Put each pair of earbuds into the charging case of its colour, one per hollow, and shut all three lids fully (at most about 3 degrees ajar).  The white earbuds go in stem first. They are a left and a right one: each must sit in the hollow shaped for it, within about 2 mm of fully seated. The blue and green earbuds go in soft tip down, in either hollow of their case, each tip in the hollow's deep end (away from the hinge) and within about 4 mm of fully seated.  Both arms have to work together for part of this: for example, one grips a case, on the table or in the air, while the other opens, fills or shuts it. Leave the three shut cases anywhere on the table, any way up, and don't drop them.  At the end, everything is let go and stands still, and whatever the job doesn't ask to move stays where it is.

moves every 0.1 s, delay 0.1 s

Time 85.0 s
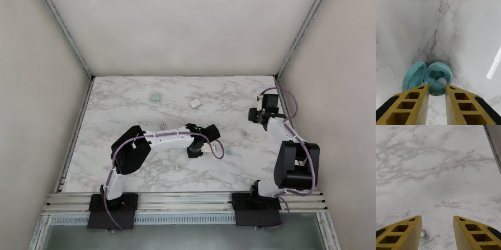C560 R587711390508578563599499488039 L510729351500596528505528404019

L503494503
L501497502
hold
hold
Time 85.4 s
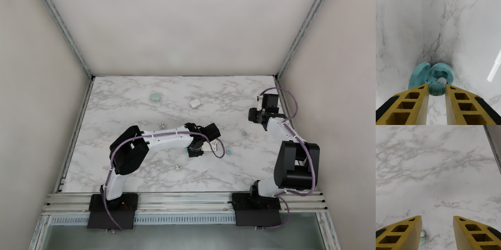C560 R587711390508578563599499488039 L511727351502596529506529405019

hold
L499501501500499500500
L499501501500499499500
L499501501500498498500
L499502501500498498500
L498505499
L497510498
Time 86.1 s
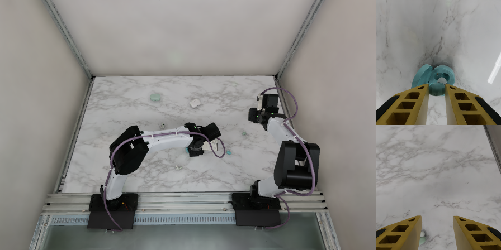C560 R587711390508578563599499488039 L512727352504595530506530405019

L495511497
L495513496
L495514495
L495516495
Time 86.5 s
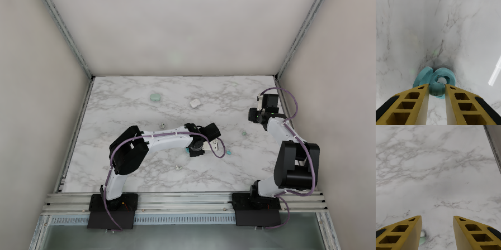C560 R587711390508578563599499488039 L513727352505595531507531405019

L494517495498499502500
L494517495497499502500
L494516495497499502500
L494516495497499502500
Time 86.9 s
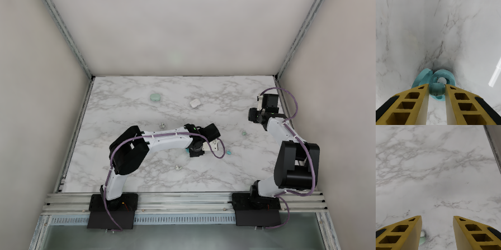C560 R587711390508578563599499488039 L513728352506595532507531405019

L494517494497499502500
L493516494497499503500
L493516494497499503500
L493515494497499503500
